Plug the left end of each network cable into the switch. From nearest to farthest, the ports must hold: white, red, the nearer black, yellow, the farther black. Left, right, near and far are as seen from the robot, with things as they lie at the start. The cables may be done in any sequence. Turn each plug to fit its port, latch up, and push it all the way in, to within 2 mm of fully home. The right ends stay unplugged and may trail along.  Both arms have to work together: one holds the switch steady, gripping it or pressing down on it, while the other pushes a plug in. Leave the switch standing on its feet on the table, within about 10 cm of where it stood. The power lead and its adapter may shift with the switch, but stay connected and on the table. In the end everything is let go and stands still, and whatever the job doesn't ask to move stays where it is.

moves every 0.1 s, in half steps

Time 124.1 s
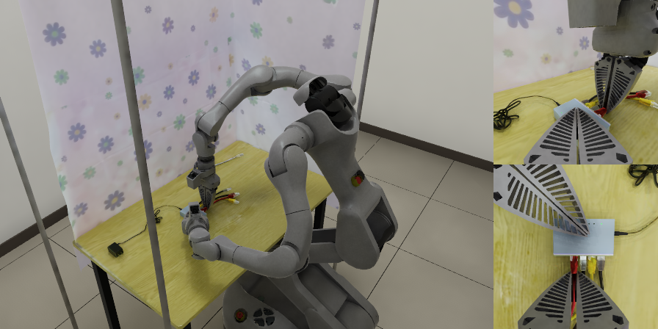C534 R458808621499600499422499563005e514687661 L442802609481536591598501520000e523742483

R499504496 L505518494
R499504496 L505518494
R499504496 L505516494
R499504496 L505516494
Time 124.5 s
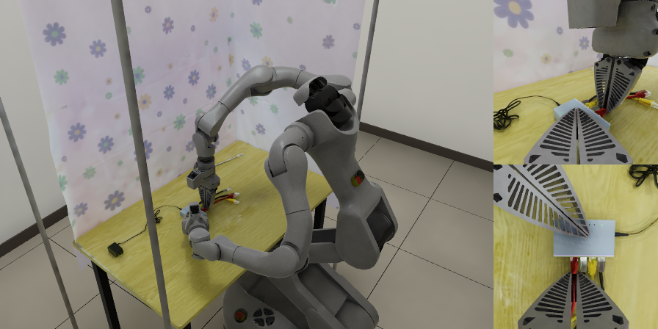C534 R458808621498600499422499563005e514688661 L442802609481536591598501520000e523742483

R499502496 L505518494
R498500494 L505518494
R498500494 L505516494
R498500494 L505516494
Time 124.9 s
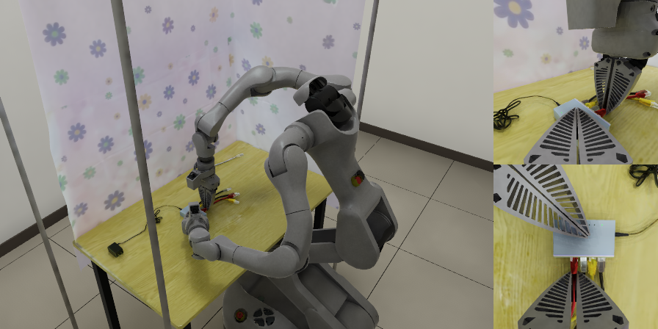C534 R458808620499600500422499563005e514688660 L442802609481536591598501520000e523742483

R499500496 L505518494
R499500496 L505518494
R498500494 L505516494
R498500494 L505516494
R499500496 L505518494
R499500496 L505518494
R498500494 L505516494
R496500495 L505516494
R498500494 L505518494
R499500496 L505518494
R499500496 L505516494
R502500499497502500514 L505516494
R504500502497502500505 L505518494
R504488502 L505518494
R502476503 L505516494
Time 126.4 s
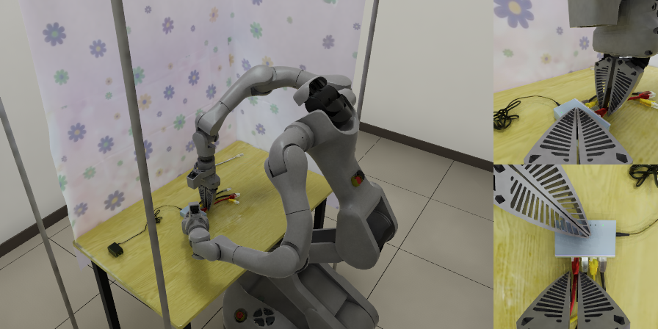C534 R458807620498600498422500563010e515687662 L442802609481536591598501520000e523742483

R502446506 L505516494
R506424511 L505518494
R507418522 L505518494
R509420528 L505516494
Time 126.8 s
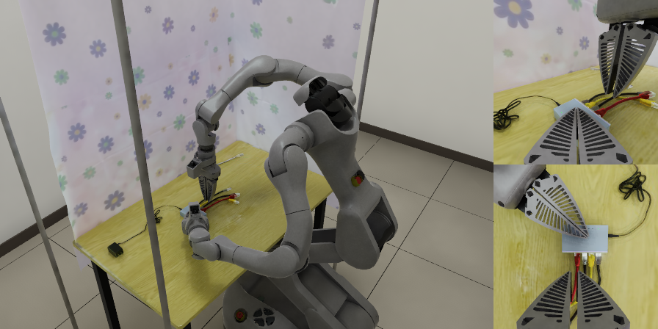C534 R459794620499600497422501563009e516678664 L442802609481536591598501520000e523742483

R505452524e510448507 L505516494
R500482517e504470499 L505518494
R496494511 L505518494
R500498507 L505516494
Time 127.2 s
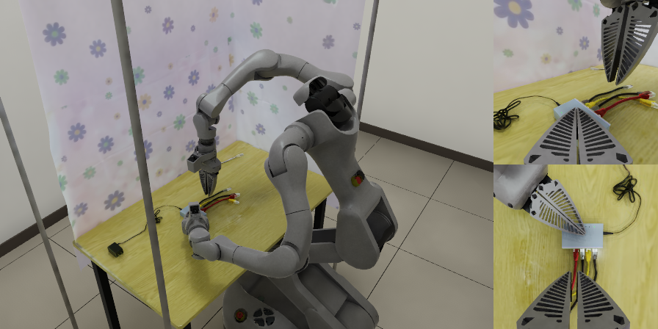C534 R460790621499600497423501563009e517673664 L442802609481536591598501520000e523742483

R502498509 L505516494
R500498507 L505518494
R500500507 L505518494
R502500506 L505516494
L505516494
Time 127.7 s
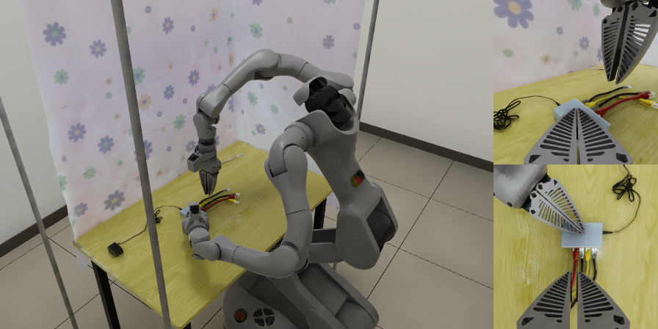C534 R460790622499600498423500563009e517673664 L442802609481536591598501520000e523742483

L505518494
L505518494
L505516494
L505516494
L505518494
L505518494
R502504503e500498500 L505516494
R511516514500504497500e501494502 L505516494
R516528528501510494500e504488502 L505518494
R519536546502514496500e505480504 L505518494
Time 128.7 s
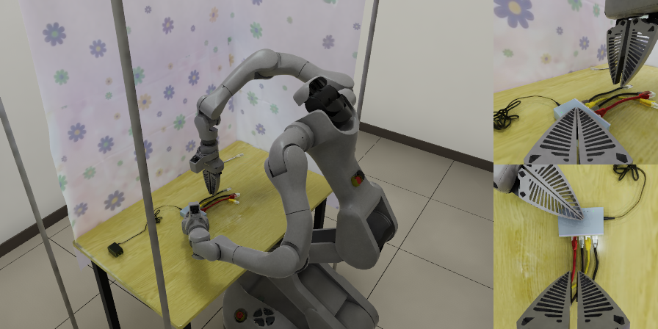C534 R464793627502600499425502566009e517672665 L442802609481536591598501520000e523742483

R516538563502518496500e509472506 L505516494
R509534583502524499500e511464504 L505516494
R495524601504528505500e514458505 L505518494
R480510621507532510500e515454504 L505518494
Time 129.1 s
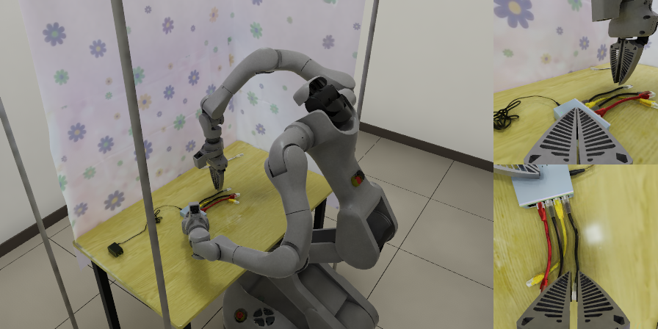C534 R468802649505600502442502581009e520664667 L442802609481536591598501520000e523742483

R468494638508534514500e516452501 L505516494
R452476650510534520500e519450499 L505516494
R442458650512532523500e518450497 L505518494
R440446641513526525500e518454494 L505518494
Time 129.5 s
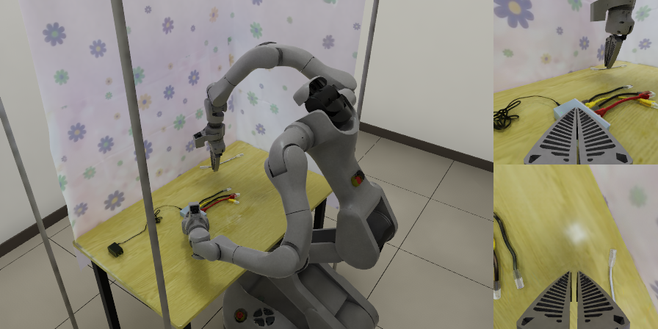C534 R463799678496600509463490592009e523655667 L442802609481536591598501520000e523742483

R444442623512522526500e515458494 L505516494
R456448595508516521500e514468495 L505516494
R470464557507508512500e506482495 L505518494
R482484516502502506500e502494496 L505518494
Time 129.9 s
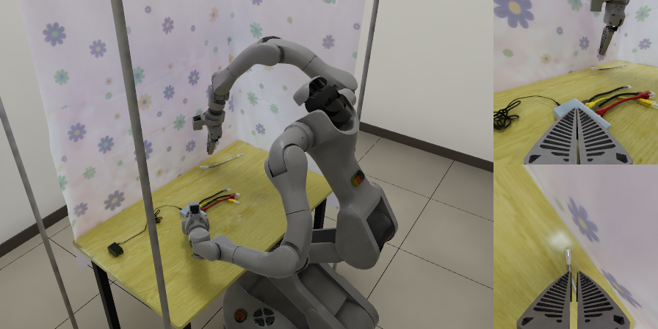C534 R456789699485597517478480595009e526649667 L442802609481536591598501520000e523742483

R487496500 L505516494
R490500497 L505516494
R492500496 L505518494
R492500496 L505518494
R492500496 L505516494
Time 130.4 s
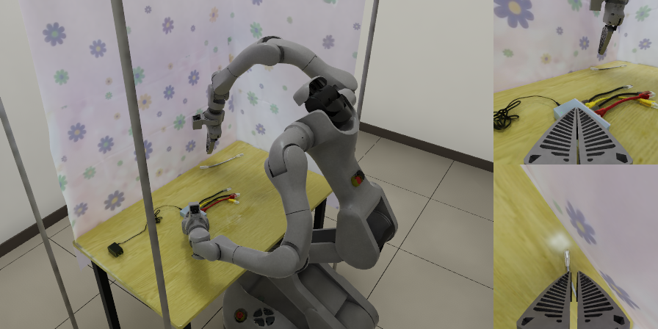C534 R455789699484597517478479595009e526649667 L442802609481536591598501520000e523742483

R495500496 L505516494
L505518494
L505518494
L505516494
L505516494
L505518494
L505518494
L505516494
R499550498494490502511 L505516494
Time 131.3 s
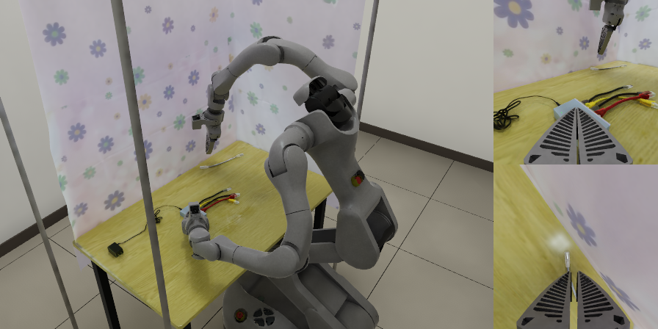C534 R454790699483597516476480595011e526650668 L442802609481536591598501520000e523742483

R496602495488480504511 L505518494
R505596494488486501507e505570561 L505518494
R508566494494496499500e510556550 L505516494
R507538502 L505516494
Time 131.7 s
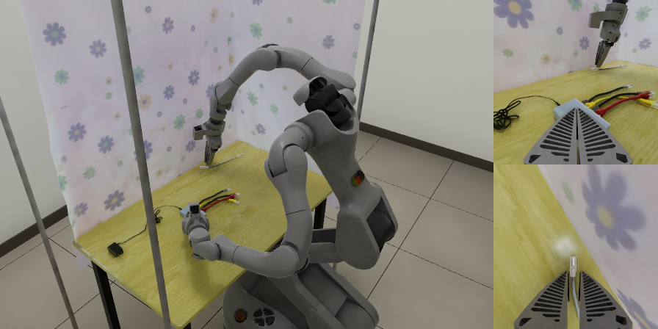C534 R453805698480597510469484594019e527660676 L442802609481536591598501520000e523742483

R510526503 L505518494
R506516501 L505518494
R504512502e514524529 L505516494
R504508502e519526536 L505516494
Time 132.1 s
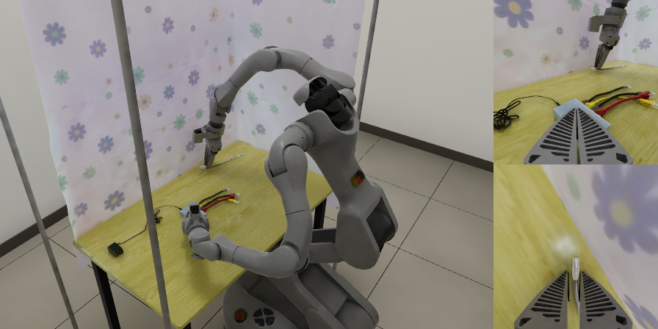C534 R452807698480597509468484593019e527664679 L442802609481536591598501520000e523742483

R511510512 L505518494
R509508506 L505518494
R506504501 L505516494
L505516494
R504502499 L505518494
R503502500 L505518494
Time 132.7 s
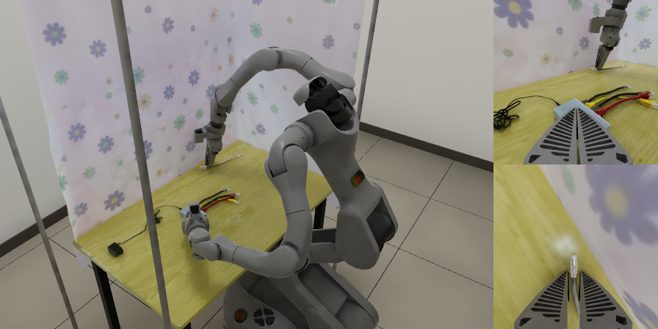C534 R453808699480598510469484594019e529666681 L442802609481536591598501520000e523742483

R503502500 L505516494
L505516494
L505518494
L505518494
L505516494
L505516494
L505518494
L505518494
R501500502500500500481 L505516494
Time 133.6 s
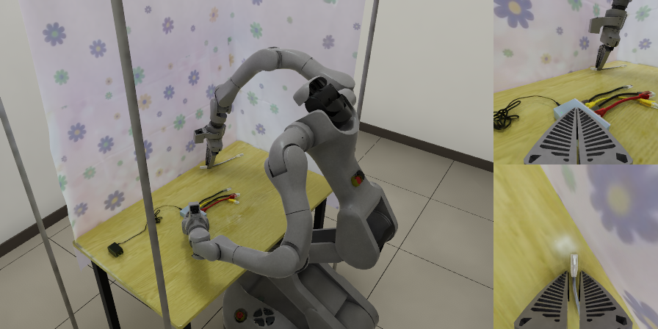C534 R454808699480598510469484594014e529666681 L442802609481536591598501520000e523742483

R501502502500500500481 L505516494
R501492502500500500491 L505518494
R500480500500500500491e519502523 L505518494
R496444495500500500491e525480521 L505516494
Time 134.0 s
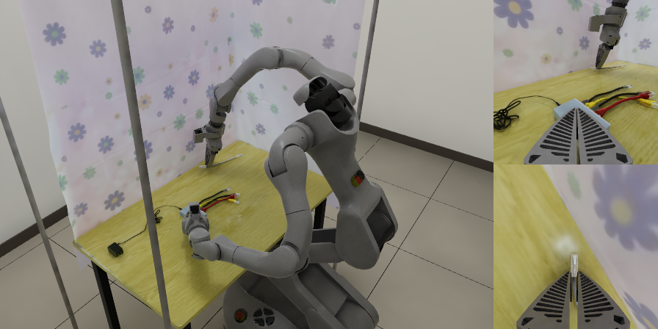C534 R453807697480598510468484593010e530666683 L442802609481536591598501520000e523742483

R500418503 L505516494
R481396484 L505518494
R467388465 L505518494
R475430476 L505516494
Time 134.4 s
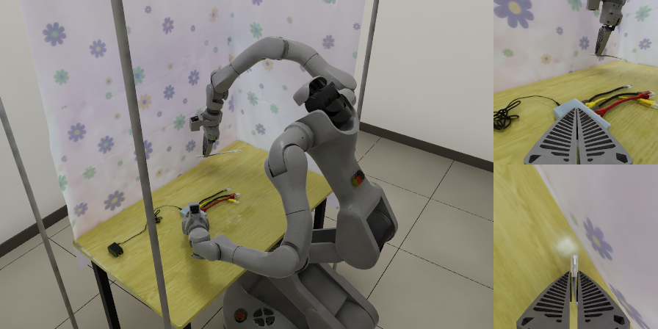C534 R451788693481598510469485594010e532656681 L442802609481536591598501520000e523742483

R488472497 L505516494
R498492501 L505518494
R499494498 L505518494
R497494500 L505516494
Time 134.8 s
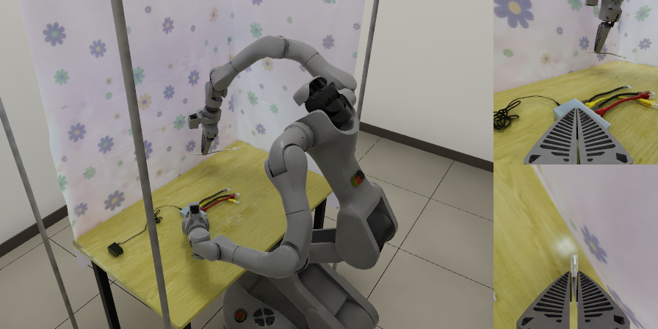C534 R450786693481598510469484594010e532655680 L442802609481536591598501520000e523742483

L505516494
L505518494
L505518494
L505516494
L505516494
L505518494
L505518494
L505516494
R503506488e500502500 L505516494
R512522452499496496491e492512496 L505518494
R522538402500492490491e481526491 L505518494
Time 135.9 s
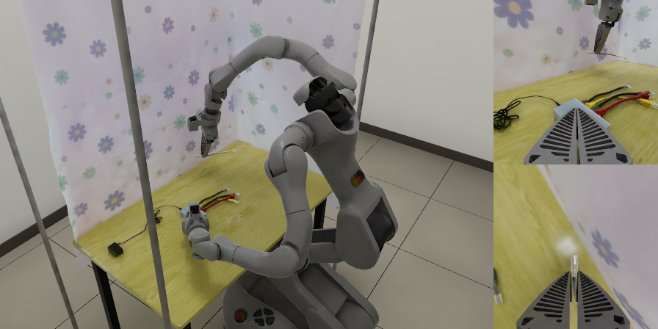C534 R450788686482598510467485593010e531656679 L442802609481536591598501520000e523742483

R539552361501486484491e470540487 L505516494
R556552337503478483491e467548482 L505516494
R564536328504472482491e467550479 L505518494
R566514330505468486491e467550475 L505518494
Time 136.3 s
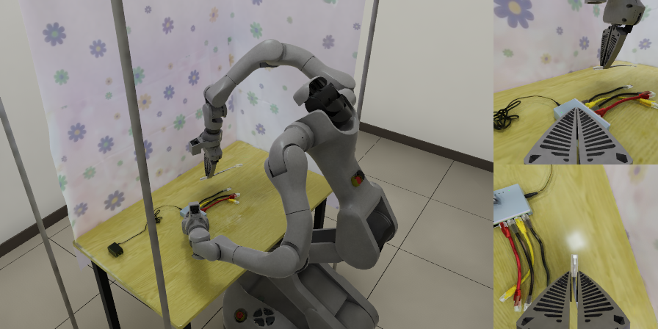C534 R458793653489599510451486586010e524664675 L442802609481536591598501520000e523742483

R559496344506464491491e472548476 L505516494
R549480367506464495491e475544476 L505516494
R534472395506468501491e480536480 L505518494
R523472423504472502491e487526485 L505518494
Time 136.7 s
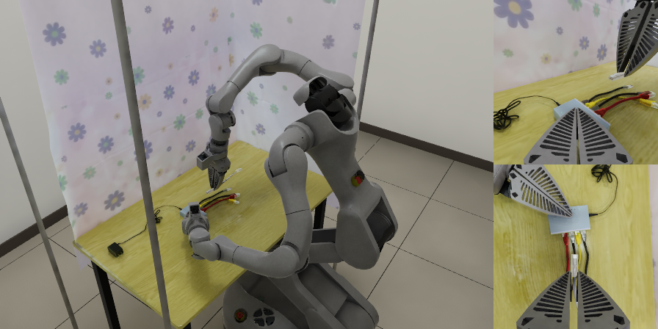C534 R466787627487599512432483571010e520671670 L442802609481536591598501520000e523742483

R514484455501482502491e491518492 L505516494
R505496484500494500491e496510498 L505516494
L505518494
L505518494
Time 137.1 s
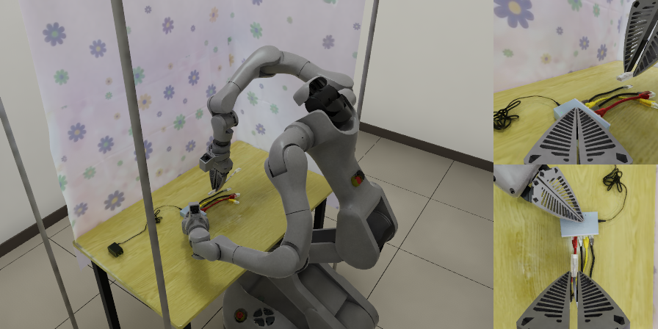C534 R467786624487599511429483568010e519672669 L442802609481536591598501520000e523742483

R498502497 L505516494
R498502497 L505516494
L505518494
L505518494
L505516494
L505516494
L505518494
L505518494
L505516494
L505516494
L505518494
R500532500499498498491 L505518494
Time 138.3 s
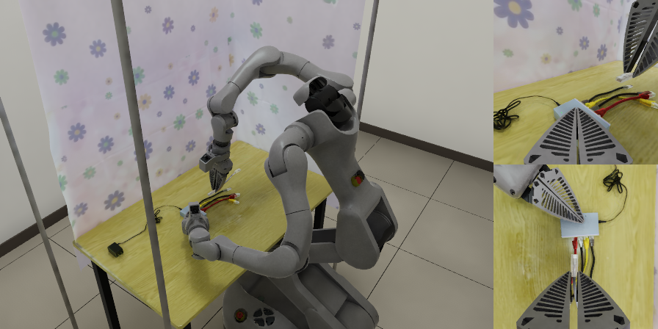C534 R466787624486598511428482567010e519674669 L442802609481536591598501520000e523742483

R500564500 L505516494
R507578492e490530487 L505516494
R502572486e489522481 L505518494
R494550485 L505518494
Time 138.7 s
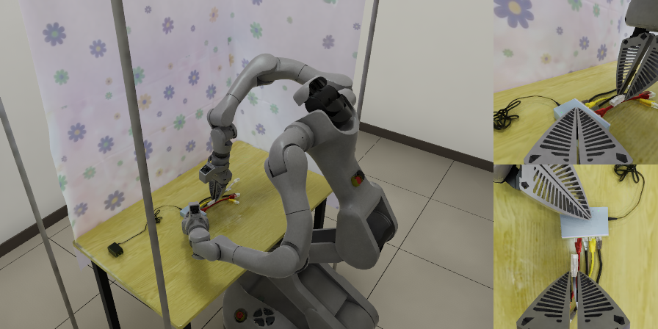C534 R466800623487599511428483567009e517680667 L442802609481536591598501520000e523742483

R496540488 L505516494
R497526490 L505516494
R496516488 L505518494
R495508486 L505518494
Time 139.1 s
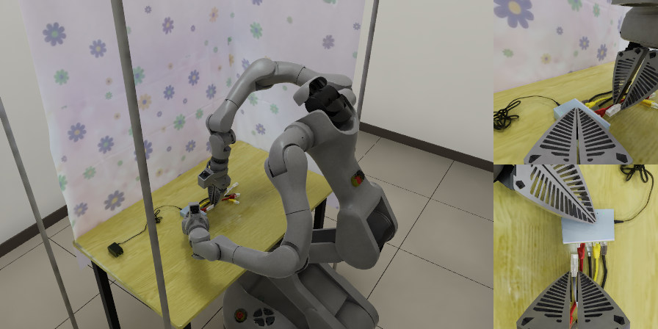C534 R465804622487599511428483567009e516683665 L442802609481536591598501520000e523742483

R493506488 L505516494
R498504491e495494486 L505516494
R503504498e497492492 L505518494
L505518494
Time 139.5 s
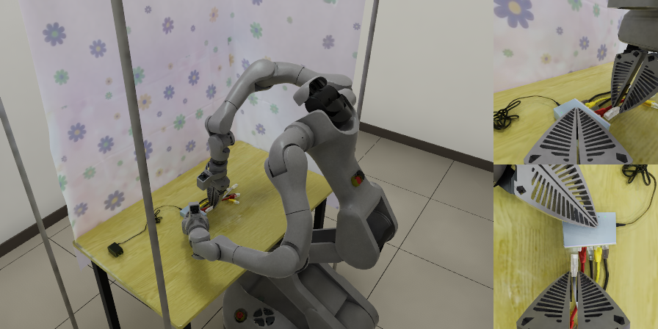C534 R464805620487599511428483567009e515683663 L442802609481536591598501520000e523742483

L505516494
L505516494
L505518494
L505518494
L505516494
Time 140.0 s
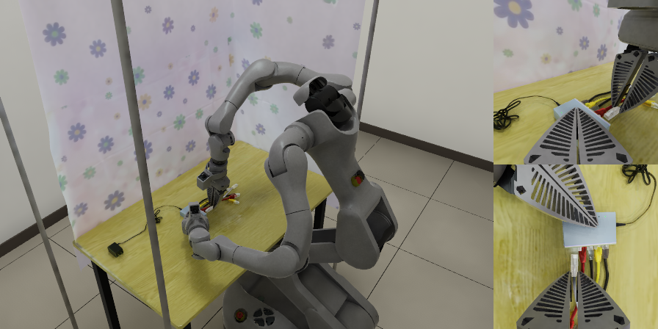C534 R464805620487599511428483567009e515683664 L442802609481536591598501520000e523742483

L505516494
L505518494
L505518494
L505516494
L505516494
R498504497499498498491 L505518494
R495508494 L505518494
R491506494 L505516494
R495506494 L505516494
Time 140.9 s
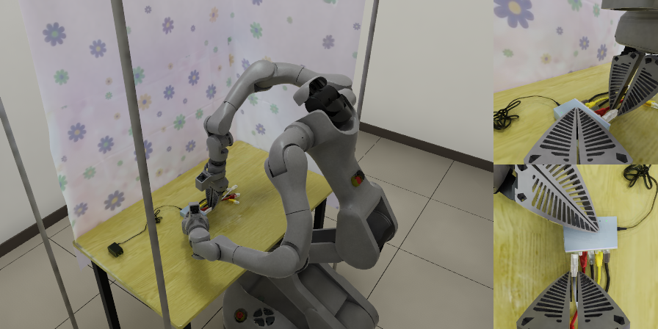C534 R462805618488599509427484567009e515683662 L442802609481536591598501520000e523742483

R496506495 L505518494
R496504495 L505518494
R498502497 L505516494
R499502498 L505516494
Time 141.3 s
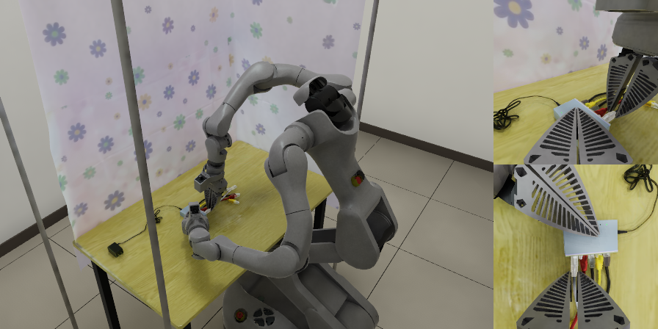C534 R462806617488599510427484567009e514684661 L442802609481536591598501520000e523742483

L505518494
L505518494
L505516494
L505516494
L505518494
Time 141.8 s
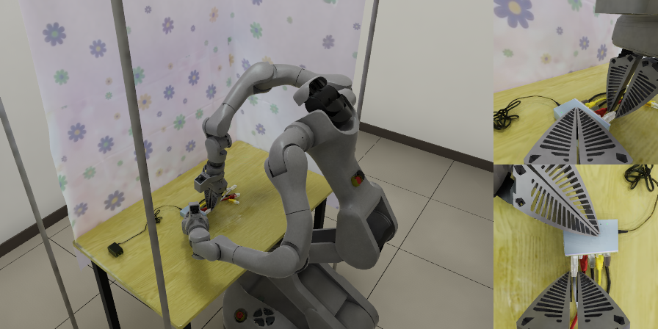C534 R462806618488599510427484567009e514684660 L442802609481536591598501520000e523742483

L505518494
L505516494
L505516494
L505518494
L505518494
L505516494
L505516494
L505518494
R499500498 L505518494
L505516494
R499500498 L505516494
R499500498 L505518494
R498500497 L505518494
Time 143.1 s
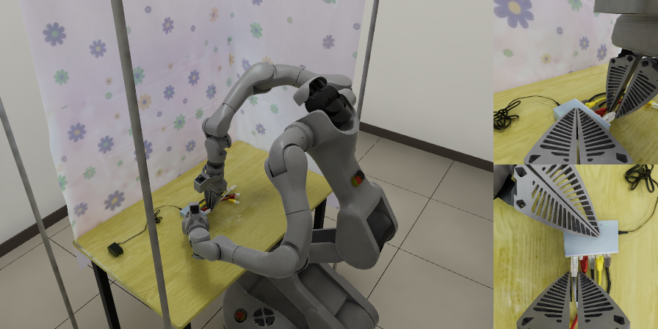C534 R461806617488599510427484567009e514684660 L442802609481536591598501520000e523742483

L505516494
R496500495 L505516494
R496500495 L505518494
R495498494 L505518494
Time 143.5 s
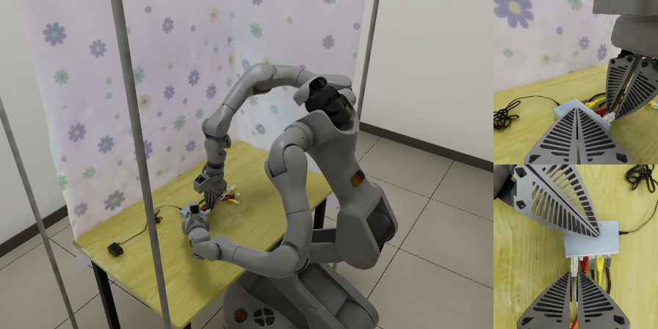C534 R461806617488599510427484567009e514685659 L442802609481536591598500520000e523742483

R492498493500498500491 L505516494
R492498493 L505516494
R494498492 L505518494
R496500495 L505518494
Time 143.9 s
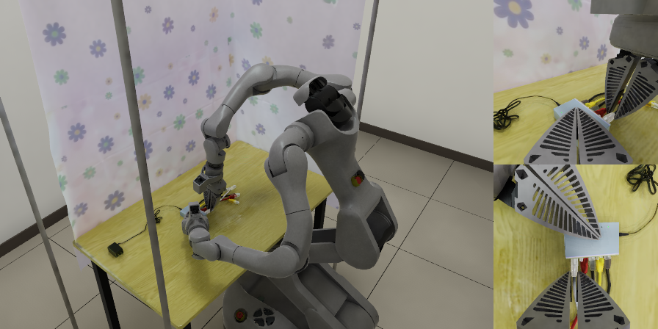C534 R461806616489599511426484566009e513685658 L442802609481536591598501520000e523742483

R496500495 L505516494
R495498496 L505516494
R496498495 L505518494
R496500495 L505518494
R496500495 L505516494
R498500497 L505516494
L505518494
L505518494
L505516494
L505516494
R496500498 L505518494
R494500495500496500491 L505518494
R492500493 L505516494
R492500493 L505516494
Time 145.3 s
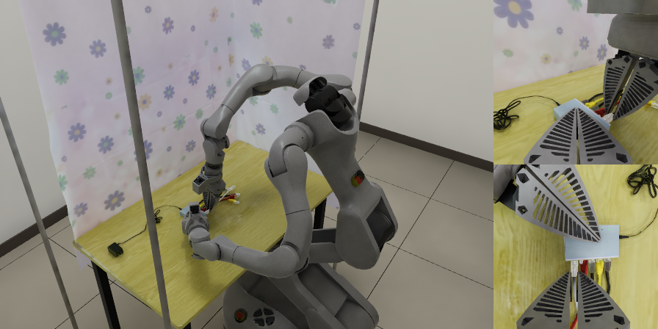C534 R460806616489599510425485565009e513685657 L442802609481536591598501520000e523742483

R494500492 L505518494
R493500490 L505518494
R493500490 L505516494
R492500489 L505516494
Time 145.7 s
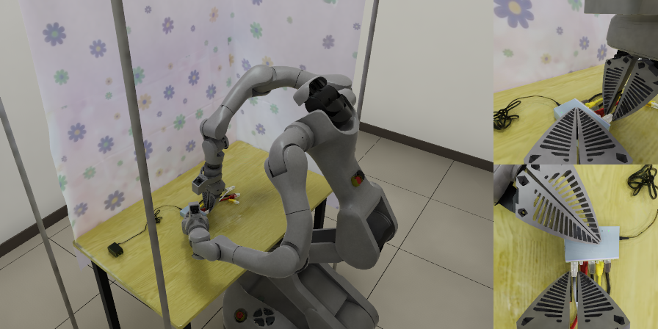C534 R460806615489599511425484565009e513685656 L442802609481536591598501520000e523742483

R493500490 L505518494
R494500492 L505518494
R494500492 L505516494
R494500492 L505516494
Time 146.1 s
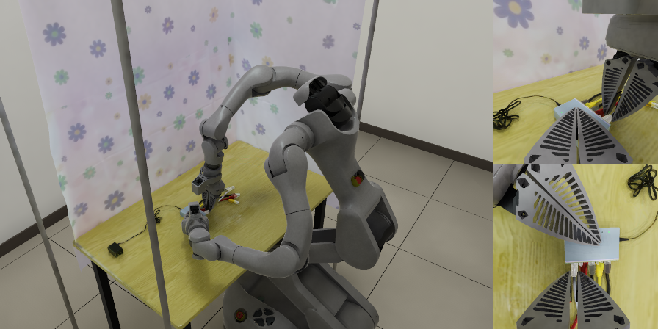C534 R459806615489599511425484565009e513685656 L442802609481536591598501520000e523742483

R495500494 L505518494
R495500494 L505518494
R495500494 L505516494
R495500494 L505516494
R495500494 L505518494
R496500495 L505518494
R496500495 L505516494
R496500495 L505516494
R496500495 L505518494
R496500495 L505518494
R498498497498500501514 L502510493496498498500
R502498499498502501505 L498502494
R500488500 L499490496
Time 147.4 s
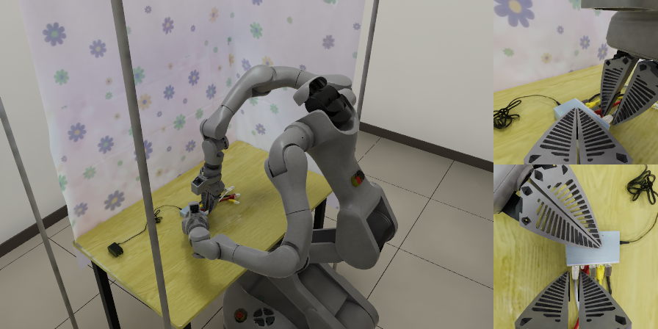C534 R459806614488599509426485565016e513685656 L442802609480537591598500521000e523742483

R504476509 L498476497
R505448514 L502452489
R507426520 L505438479
R509420528 L513434460
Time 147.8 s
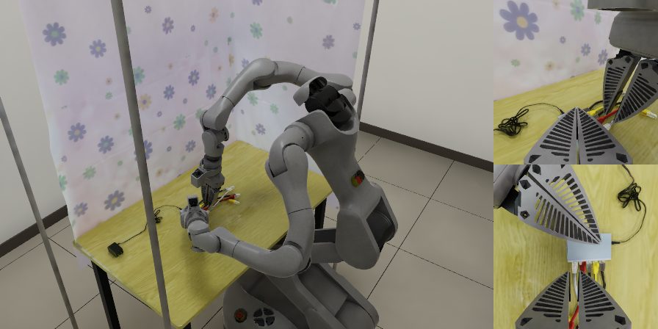C534 R459795613488599508426486566014e514678658 L441791606480537591598500522000e526737479

R511424532 L518434447
R509454528e508448504 L515466467
R505484521e503470498 L510496490
R502496513 L503500498
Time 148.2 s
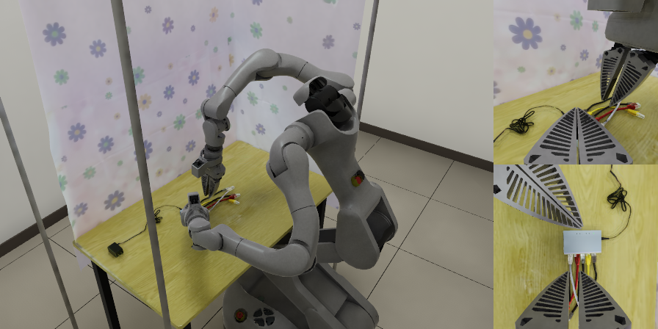C534 R460787615487599509426485566014e515671659 L443785600480538590598500521000e529733476

R506502511
R506502511
R506502511
R503500508
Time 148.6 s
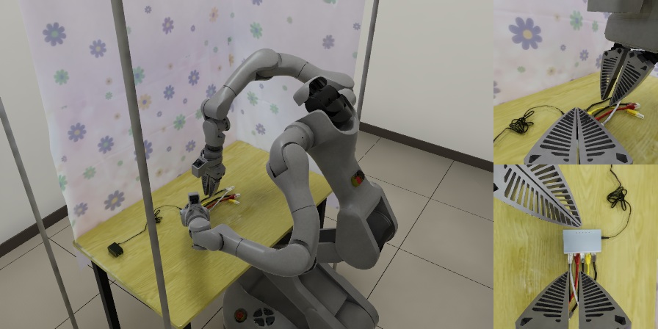C534 R460787616488599509426485566014e515670659 L443785600480538590598500521000e530733476

R504500505
R502500506
R502500506
hold
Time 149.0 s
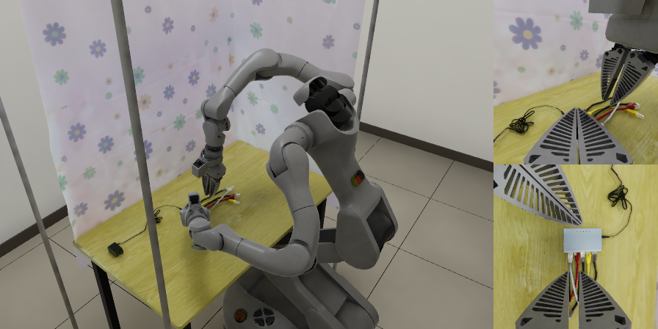C534 R461787616488599510426485565014e515670659 L443785600480538590598500521000e530733476

hold
hold
hold
hold
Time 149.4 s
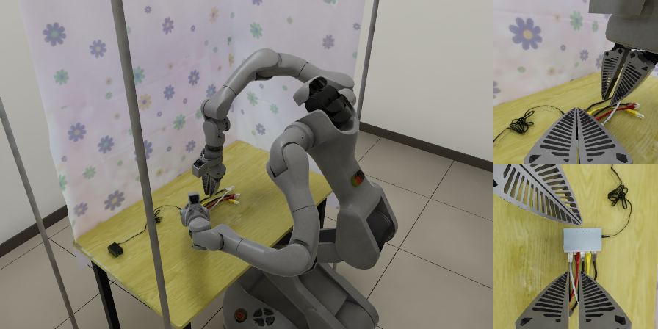C534 R461787616488599510426485565014e515670659 L443785600480538590598500521000e530733476

hold
hold
hold
hold
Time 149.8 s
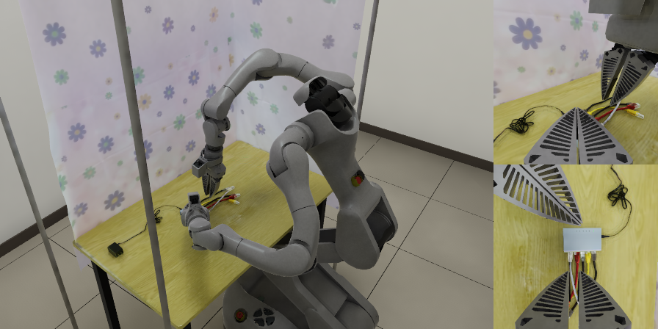C534 R461787616488599510426485565014e515670659 L443785600480538590598500521000e530733476

hold
hold
hold
hold
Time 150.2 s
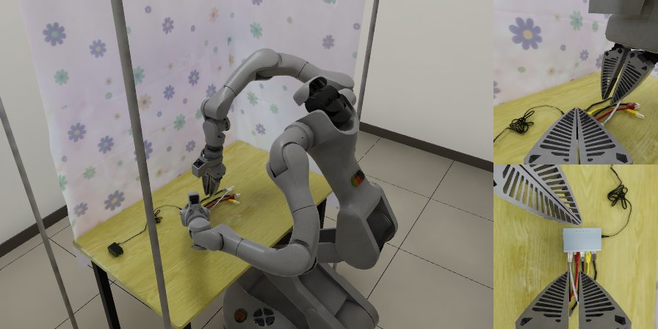C534 R461787616488599510426485565014e515670659 L443785600480538590598500521000e530733476

done
